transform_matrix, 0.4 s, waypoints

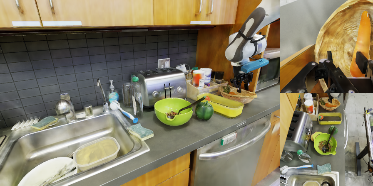R 459 -355 83, -12 -24 -96, 26 93 -27, 46. Camera -4 573 403, 85 -41 -34, -45 -89 -6
matrix: -0.958 0.259 -0.122 0.459 0.282 0.928 -0.243 -0.355 0.050 -0.267 -0.962 0.083; gripper: 0.046

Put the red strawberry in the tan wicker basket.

matrix: -0.970 0.222 -0.099 0.464 0.240 0.939 -0.247 -0.341 0.038 -0.263 -0.964 0.116
